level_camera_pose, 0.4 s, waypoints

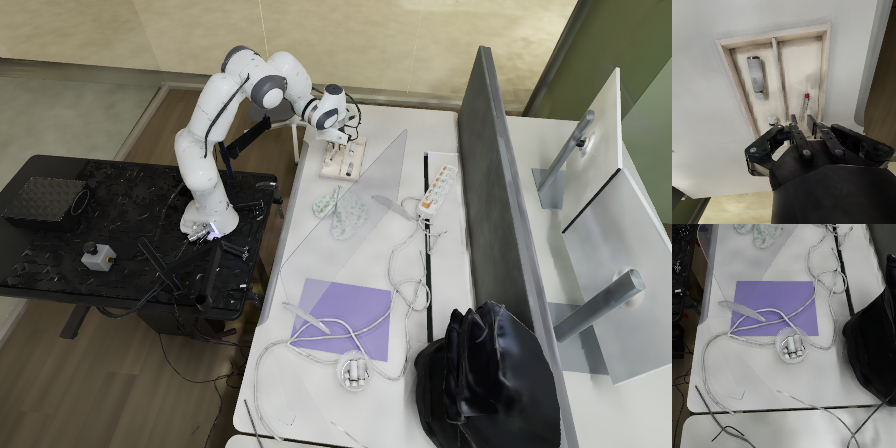R 5 1190 1297, 4 99 15, -96 -1 29, 25. Camera 1266, 0 81 58, 100 0 0
R501798574504599515404499529025

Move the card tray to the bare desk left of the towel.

R499795581500600500408500540028
